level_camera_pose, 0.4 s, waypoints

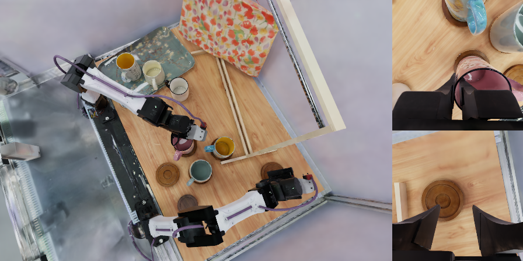R 366 861 -27, 68 72 16, 22 1 -97, 67. L -29 825 178, 58 80 -13, -29 6 -95, 9. Camera 931, 0 97 23, 100 0 0
R591715243568572516522501403067 L493706294558580487471506405009

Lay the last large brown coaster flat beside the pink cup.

R591715243568572516522501403068 L493709294557581487471506405030
